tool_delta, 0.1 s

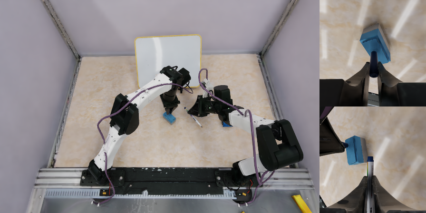R 120 872 470, -72 52 46, 70 58 43, 9. L 12 877 476, -13 99 8, 94 9 33, 10. Camera 960, -3 87 50, 100 4 0

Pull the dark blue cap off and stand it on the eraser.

R500500500500500500491 L493503502497501500490
